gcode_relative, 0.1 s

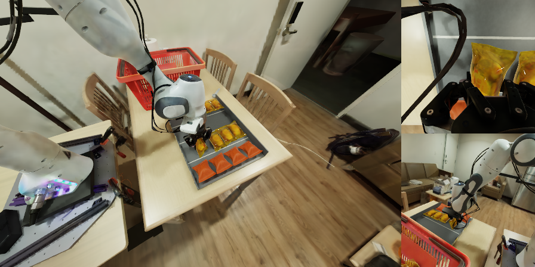R 536 -126 38, 0 -14 -99, 100 -5 0, 48. Camera 385 -421 575, 29 53 -80, 88 -48 -1

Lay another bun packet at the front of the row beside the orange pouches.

G91 G1 X0.3 Y0.2 Z-0.2 A0.0 B0.0 C0.0 S48.3
